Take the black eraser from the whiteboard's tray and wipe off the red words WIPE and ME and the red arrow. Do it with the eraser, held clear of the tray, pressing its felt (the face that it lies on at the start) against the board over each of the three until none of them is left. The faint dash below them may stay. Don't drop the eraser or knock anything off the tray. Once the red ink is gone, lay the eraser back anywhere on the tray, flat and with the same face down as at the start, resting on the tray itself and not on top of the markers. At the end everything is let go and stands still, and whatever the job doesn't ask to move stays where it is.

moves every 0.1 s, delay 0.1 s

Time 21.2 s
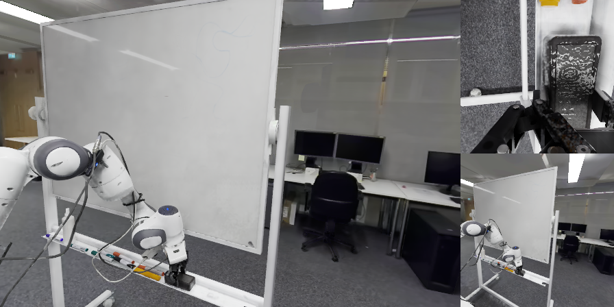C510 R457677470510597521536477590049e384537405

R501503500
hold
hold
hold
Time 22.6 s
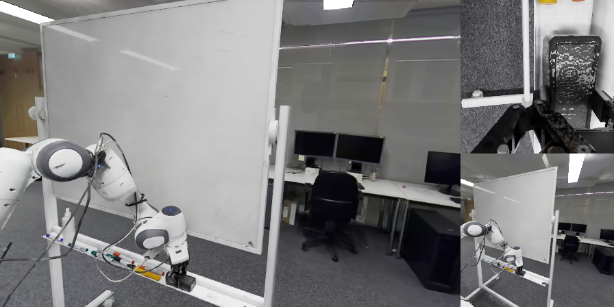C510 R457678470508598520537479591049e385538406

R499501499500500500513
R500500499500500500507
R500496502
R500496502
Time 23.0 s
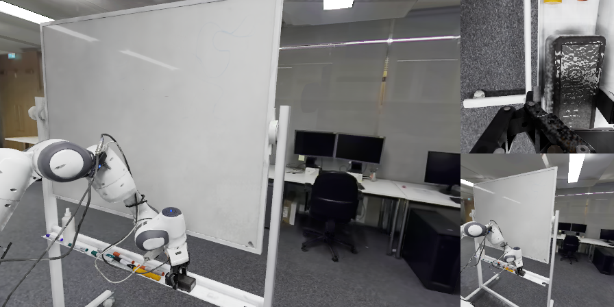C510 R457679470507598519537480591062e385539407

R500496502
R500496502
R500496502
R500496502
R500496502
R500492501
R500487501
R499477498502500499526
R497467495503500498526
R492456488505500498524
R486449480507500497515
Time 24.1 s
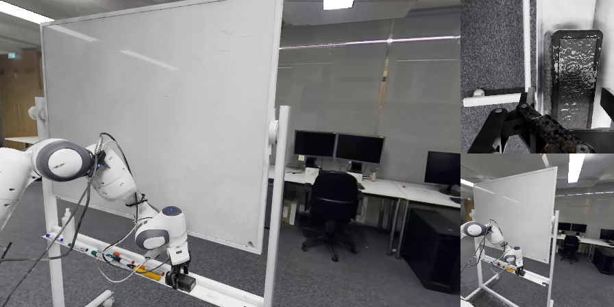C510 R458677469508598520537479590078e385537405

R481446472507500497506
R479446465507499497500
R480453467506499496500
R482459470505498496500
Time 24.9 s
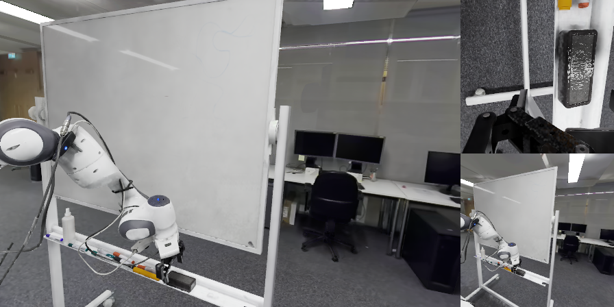C510 R453660458509596526538472588088e375525391

R497490498502499497500
R498489498502499497500
R498489498502499497500
R498491498
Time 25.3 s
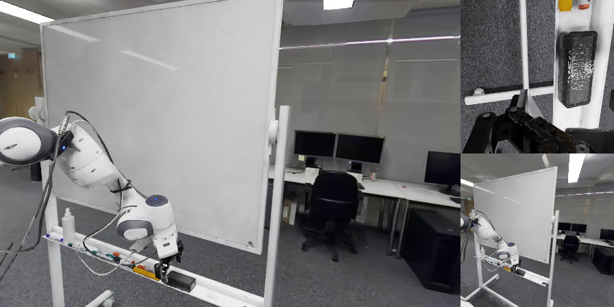C510 R452659457511596527537471588088e374524390

R499495499
R499498499
hold
R501502501
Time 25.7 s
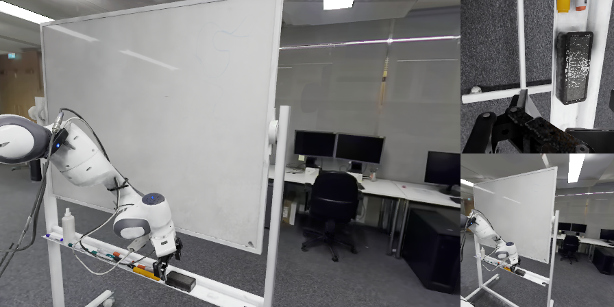C510 R452657457512595528536469588088e372523388

R502502501
R502502501
R502502502
R502502502
R502502502
R502502502
R502502502
R502502502
R502502502
R502502502
R501501501
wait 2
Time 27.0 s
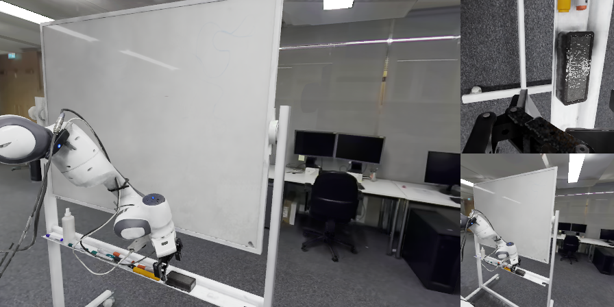C510 R452657457512595528536469588088e373523389

hold
hold
hold
hold
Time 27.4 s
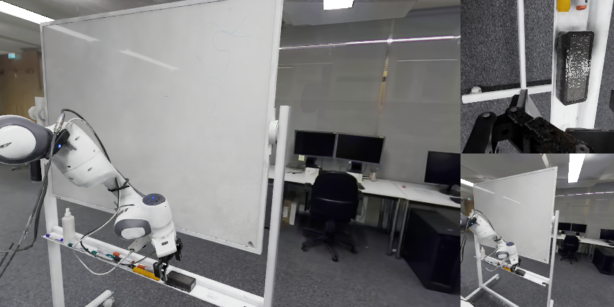C510 R452658457512595528536469588088e373523389

hold
hold
hold
hold
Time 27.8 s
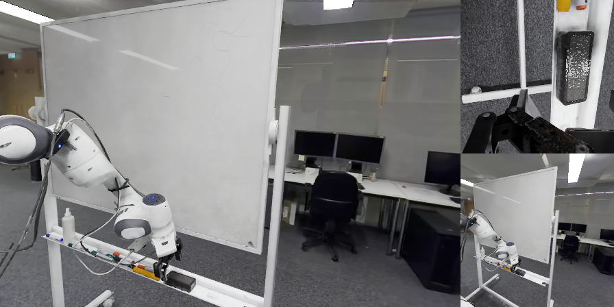C510 R452658457512595528536469588088e373523389

hold
hold
hold
hold
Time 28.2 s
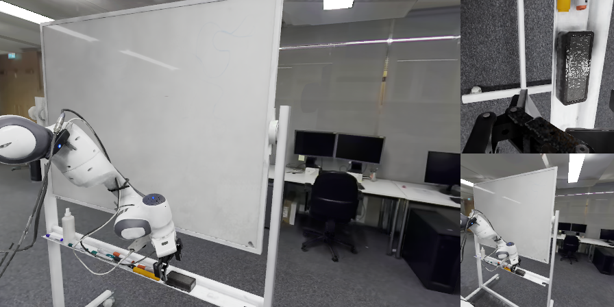C510 R452658457512595528536469588088e373523389

done
